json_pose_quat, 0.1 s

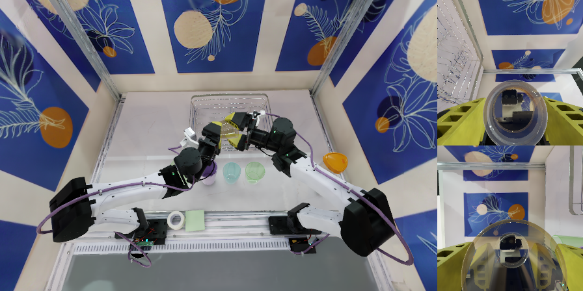R 284 -43 298, 42 91 -3, -1 -3 -100, 92. L 273 -12 299, 88 -48 0, 0 0 100, 64. Camera -118 -7 854, 51 0 -86, -2 -100 -1
{"right": {"position": [0.284, -0.043, 0.298], "rotation": [0.681, -0.701, 0.153, -0.148], "gripper": 0.092}, "left": {"position": [0.273, -0.012, 0.299], "rotation": [0.608, 0.607, 0.362, 0.362], "gripper": 0.064}}

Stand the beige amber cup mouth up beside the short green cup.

{"right": {"position": [0.282, -0.044, 0.301], "rotation": [0.683, -0.698, 0.148, -0.154], "gripper": 0.050}, "left": {"position": [0.273, -0.014, 0.300], "rotation": [0.609, 0.608, 0.360, 0.360], "gripper": 0.023}}
